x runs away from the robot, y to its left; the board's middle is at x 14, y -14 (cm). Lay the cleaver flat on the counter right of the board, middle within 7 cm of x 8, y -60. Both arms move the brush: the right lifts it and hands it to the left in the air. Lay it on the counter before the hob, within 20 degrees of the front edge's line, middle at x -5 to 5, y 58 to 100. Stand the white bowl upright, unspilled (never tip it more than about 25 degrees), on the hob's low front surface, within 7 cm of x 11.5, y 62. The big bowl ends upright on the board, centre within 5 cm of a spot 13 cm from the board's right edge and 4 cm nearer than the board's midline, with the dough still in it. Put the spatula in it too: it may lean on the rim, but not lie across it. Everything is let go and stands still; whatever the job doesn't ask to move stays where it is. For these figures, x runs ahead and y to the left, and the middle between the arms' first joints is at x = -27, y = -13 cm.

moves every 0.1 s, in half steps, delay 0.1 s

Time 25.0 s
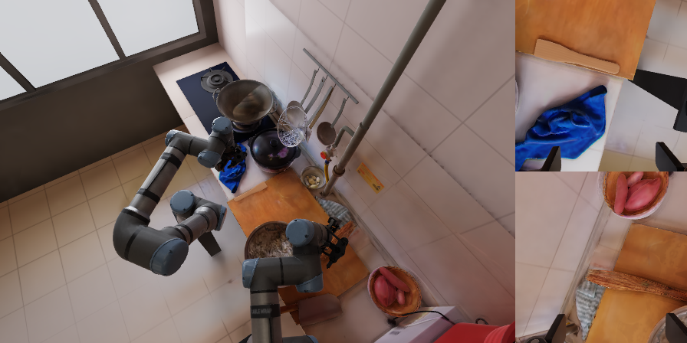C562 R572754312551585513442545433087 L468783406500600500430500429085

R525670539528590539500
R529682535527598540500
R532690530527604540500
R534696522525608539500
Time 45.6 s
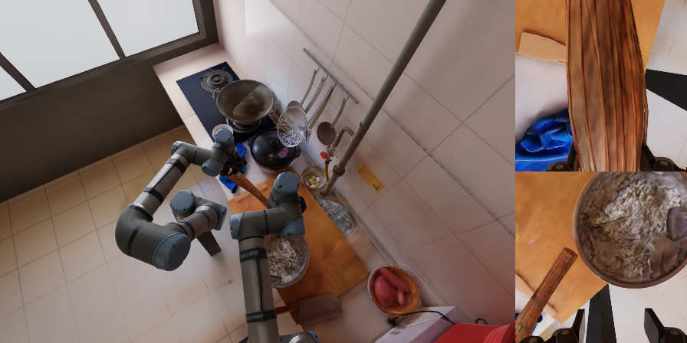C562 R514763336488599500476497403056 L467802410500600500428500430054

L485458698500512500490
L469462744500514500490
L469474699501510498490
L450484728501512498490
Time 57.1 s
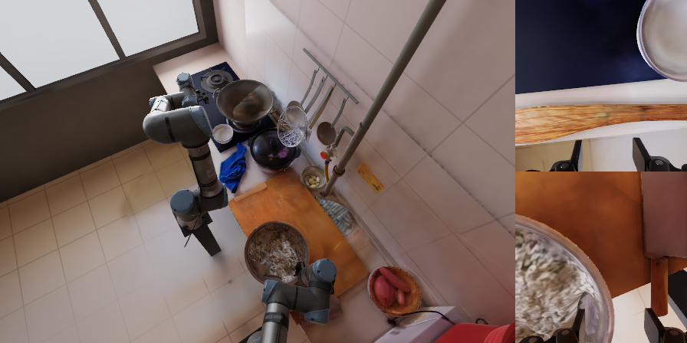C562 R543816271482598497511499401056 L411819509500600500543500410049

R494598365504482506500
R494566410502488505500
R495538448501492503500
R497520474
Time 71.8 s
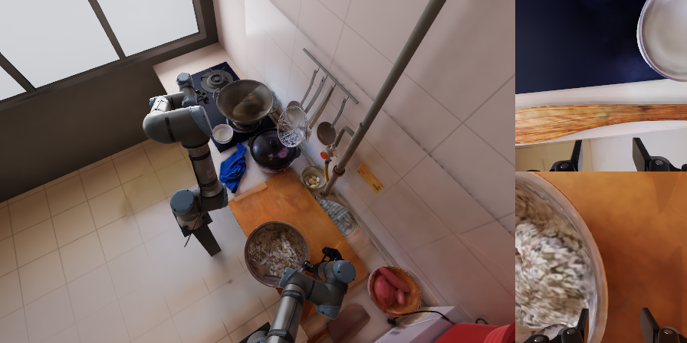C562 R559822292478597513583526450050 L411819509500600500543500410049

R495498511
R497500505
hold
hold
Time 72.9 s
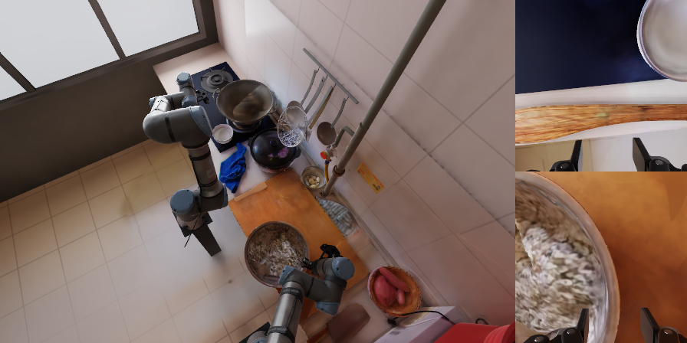C562 R558823294477596513583526451050 L411819509500600500543500410049

R487526503
R489526504
R492526503
R492524503
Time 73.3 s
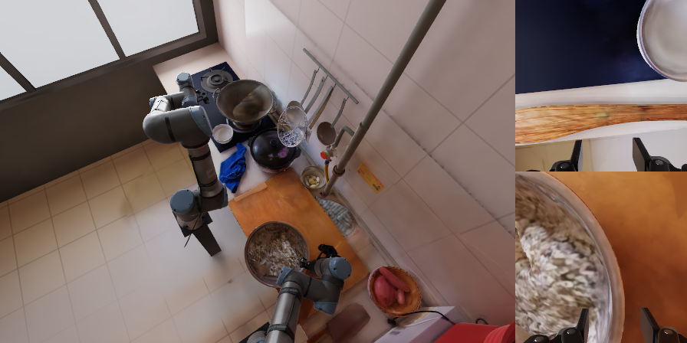C562 R556826294477596513583526451050 L411819509500600500543500410049

R495524502
R495522502
R495520502
R496518500
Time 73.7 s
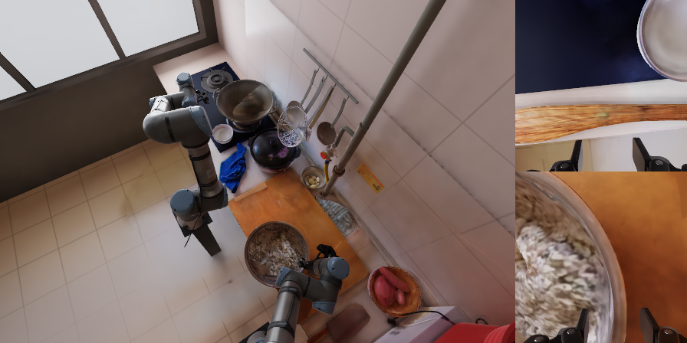C562 R555828295477596513583526451050 L411819509500600500543500410049

R496516500
R496516500
R496514500
R496514500
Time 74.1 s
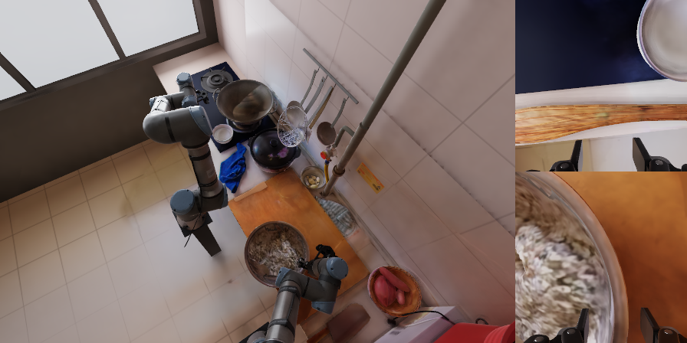C562 R555830295477596513583526451050 L411819509500600500543500410049

R497512501
R498510499
R498510499
R498510499
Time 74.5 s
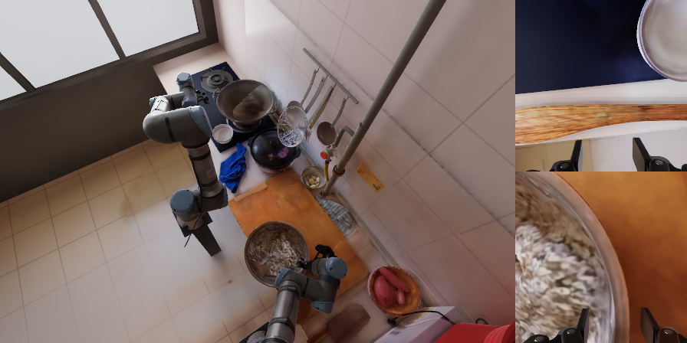C562 R555831295477596513583526451050 L411819509500600500543500410049

R498510499
R498510499
R498510499
R497510501
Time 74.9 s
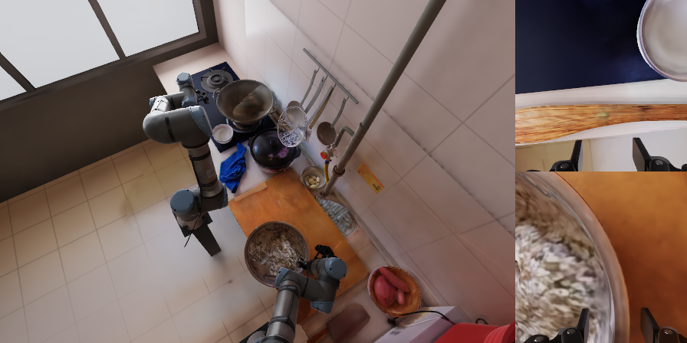C562 R555832295477596513583526451050 L411819509500600500543500410049

R496508500
R496508500
R496508498
R498506499
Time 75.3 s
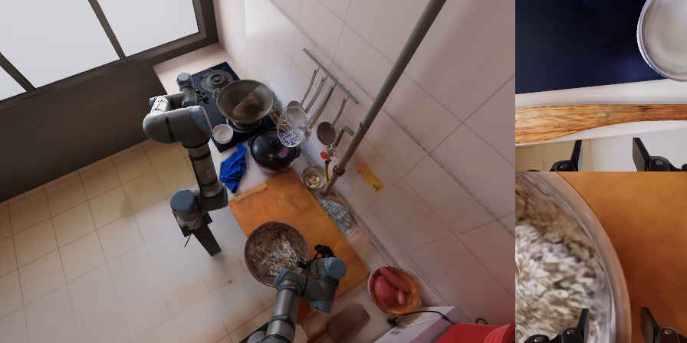C562 R554833295477596513583526451050 L411819509500600500543500410049

R498504499
hold
hold
hold
R501502498500502500460
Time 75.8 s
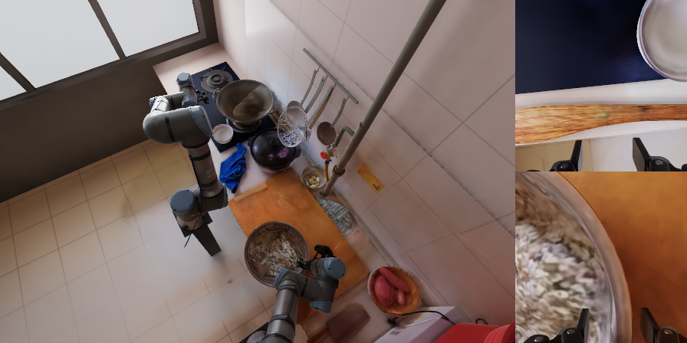C562 R554834295477596513583526451050 L411819509500600500543500410049

R501502498500502500460
R501502498500500500460
hold
R500500500500500500465
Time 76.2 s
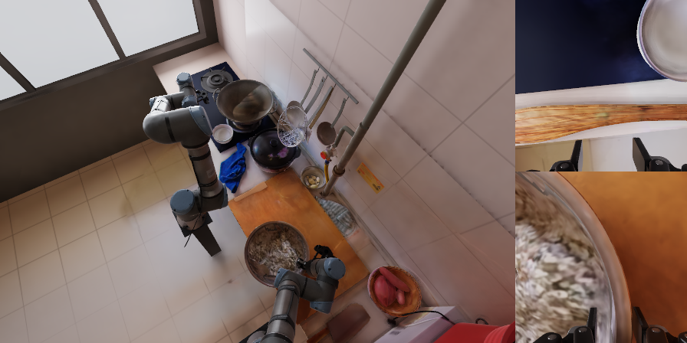C562 R554834295477597513583526451021 L411819509500600500543500410049

R500500500500500500479
R500498500500500500483
R500498500500500500483
R500498500500500500483
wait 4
R508498497
R514496494
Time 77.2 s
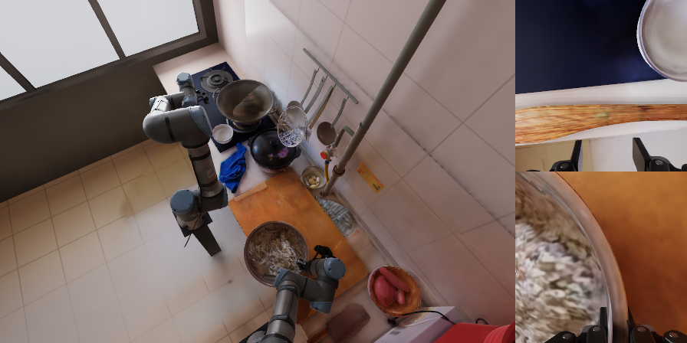C562 R554834295477596513583526451017 L411819509500600500543500410049

R524496488
R533496483
R538498479
R540500478
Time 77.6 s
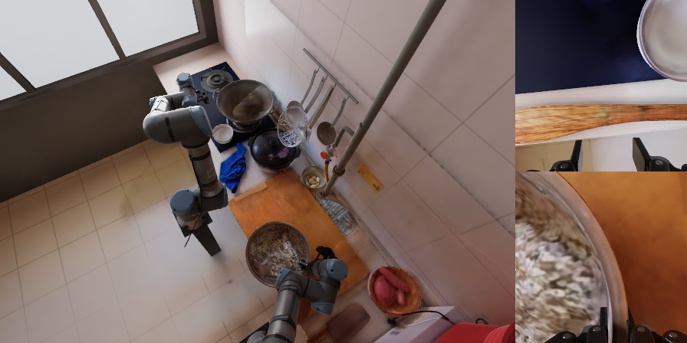C562 R557833293477596513583526451017 L411819509500600500543500410049

R541500476
R542502474
R542502474
R541502476
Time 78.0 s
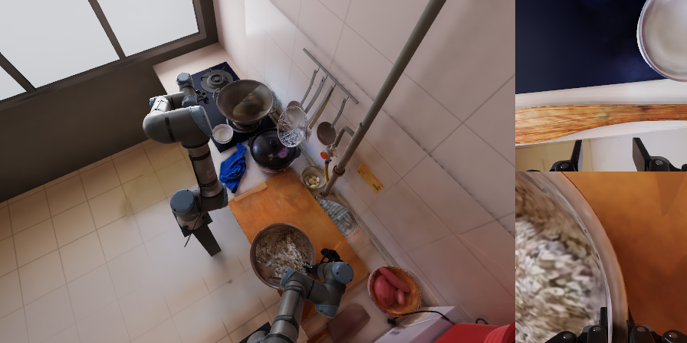C562 R562833291477596513583526451016 L411819509500600500543500410049

R541502476
R541502476
R542502474
R542502474
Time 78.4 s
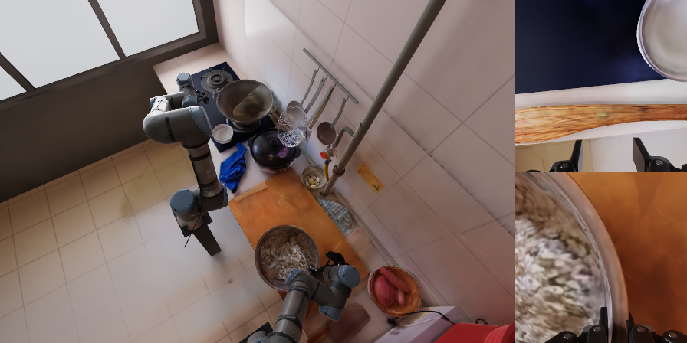C562 R567833288477596513583526451016 L411819509500600500543500410049

R542502474
R544502475
R544502475
R541502476
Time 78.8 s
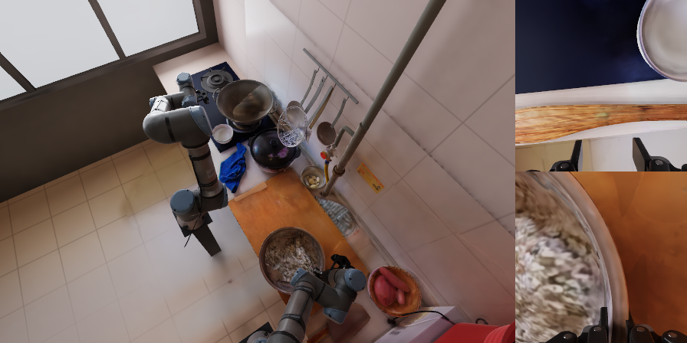C562 R572833285477596513583526451016 L411819509500600500543500410049

R541502476
R541502476
R541502476
R542502474
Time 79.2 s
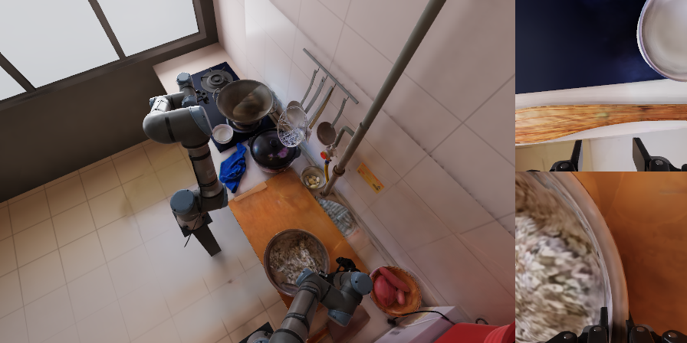C562 R577833282477596513583526451016 L411819509500600500543500410049

R542502474
R544502475
R544502475
R541502476
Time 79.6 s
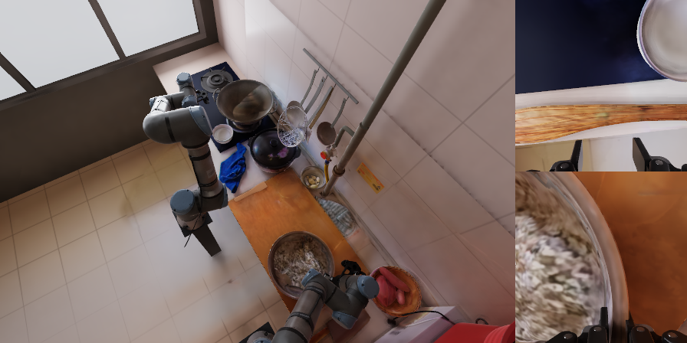C562 R582833279477596513583526451016 L411819509500600500543500410049

R541502476
R541502476
R541502476
R544502475
